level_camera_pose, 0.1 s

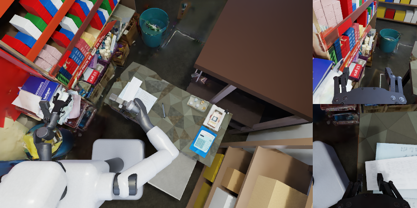R -246 1177 276, -45 86 22, 45 0 89, 30. L -592 1033 318, 13 26 96, 99 -1 -13, 72. Camera 1225, 0 97 24, 100 0 0
R438794319455586522545500589030 L352758329513526596599499487072

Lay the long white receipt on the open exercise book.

R437795319455587521544500590030
